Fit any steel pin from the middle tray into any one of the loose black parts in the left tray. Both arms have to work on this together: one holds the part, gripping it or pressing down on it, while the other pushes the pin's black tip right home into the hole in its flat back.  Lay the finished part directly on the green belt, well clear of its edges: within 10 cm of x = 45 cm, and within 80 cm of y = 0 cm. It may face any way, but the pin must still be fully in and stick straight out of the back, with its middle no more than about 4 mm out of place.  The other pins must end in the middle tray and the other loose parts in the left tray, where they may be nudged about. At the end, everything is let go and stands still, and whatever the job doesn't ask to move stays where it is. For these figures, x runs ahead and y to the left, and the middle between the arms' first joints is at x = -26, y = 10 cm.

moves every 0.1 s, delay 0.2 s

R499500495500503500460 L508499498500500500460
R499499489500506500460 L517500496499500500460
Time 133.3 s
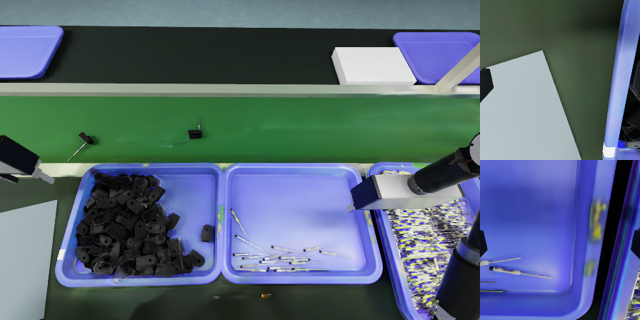C562 R582633289500600503600500502082e594620225 L377630307501600500600499496082e369613241

R497499486500513500462 L530500494498501500462
R497499484500520500474 L538500492498501500474
R496499484500526501491 L550499490496501500491
R496500484500531501500 L558499488493502500500
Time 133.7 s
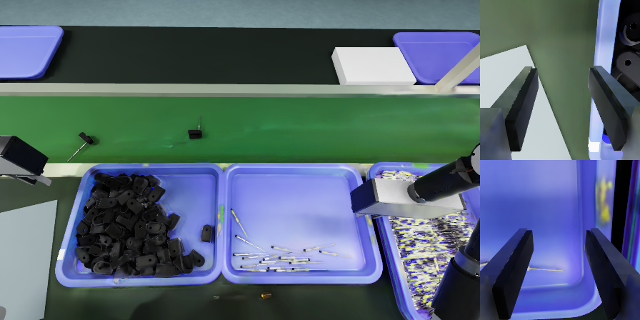C562 R581634284500600503599501486026e591622222 L385629305501600498600499497026e375613242

R496500485501534501500 L564499488491503500500
R496500486501536501500 L565498488489503501500
R495501486500536502500e477504488 L566499488488503501500
R495501486500535502500e477503488 L566500488488503501500
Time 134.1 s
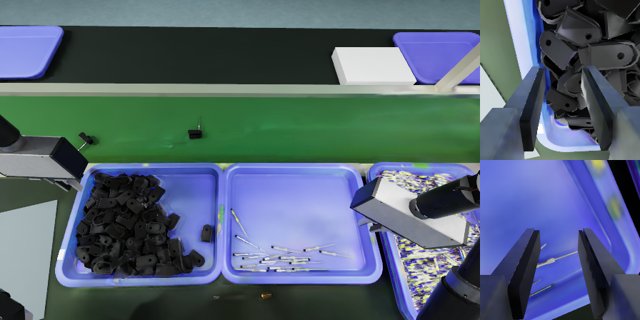C562 R579634278500600503581502441021e580624217 L408628300500599487600500495021e391611246

R496502486500536501500 L565500488487503501500e531481514
R495503486501536501500 L565501488487503501500e526479516
R494504485501534501500 L562503489489503501500
R493505485500533502500 L565503488490502501500
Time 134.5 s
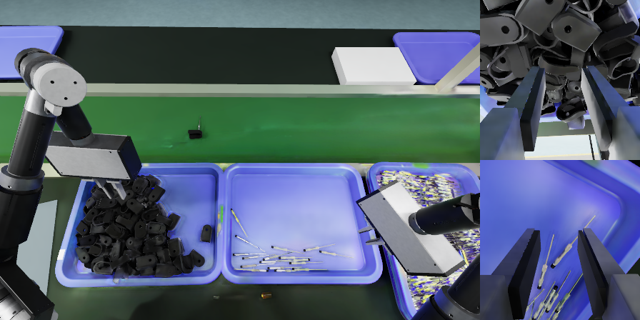C562 R577635272500600504537503407021e571626211 L435628295497595468600500491021e407604251

R495509485500528501500e554506480 L564505487492502501500
R497512484500524499500 L559506488494502501500
R498517487499513499500 L551510488496501501500e501474524
R499520492e502502478 L545512489e501474522
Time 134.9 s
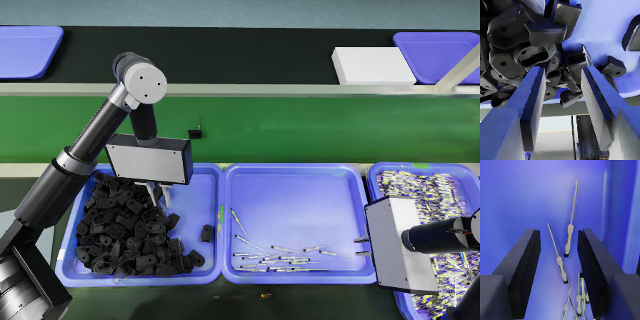C562 R573638267498600505488504401021e578627203 L462629291496590456599499489021e416594257

R496518495e492502482 L535517488
R495515497 L527520487
R497511499 L517522487e500495504
R499508499 L508522488e496500502
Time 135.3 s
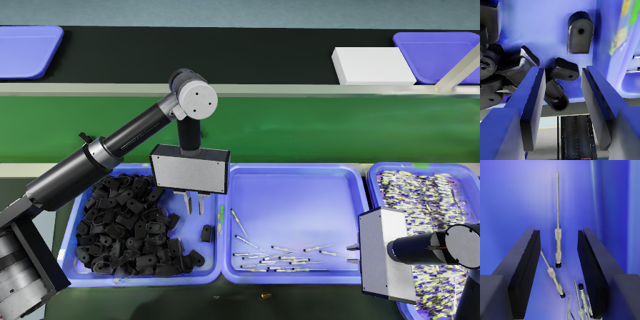C562 R571646264499600504482504402021e585628194 L480635286495589454599500488021e417585264

R500503500 L502518491
L501514493
R502499500 L501509495
R502499500e507499502 L501504497
